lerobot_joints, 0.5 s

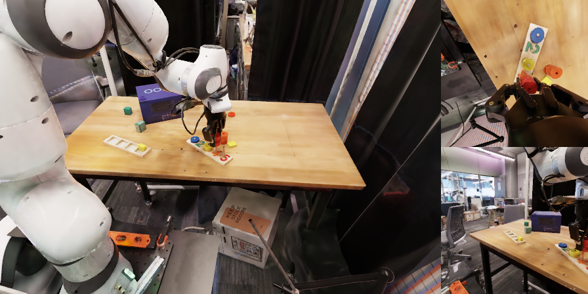R joints -23 5 1 -131 -2 136 85, 483 -199 71, 0 0 -100, 96 -28 0, 37. Camera -203 -360 603, 77 16 -62, 20 -98 0
{"j1.pos": -23.3, "j2.pos": 4.6, "j3.pos": 1.0, "j4.pos": -131.3, "j5.pos": -1.8, "j6.pos": 135.9, "j7.pos": 85.0, "grip.pos": 44}

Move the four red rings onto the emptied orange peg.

{"j1.pos": -23.3, "j2.pos": 5.2, "j3.pos": 1.0, "j4.pos": -131.4, "j5.pos": -1.8, "j6.pos": 136.5, "j7.pos": 84.9, "grip.pos": 0}
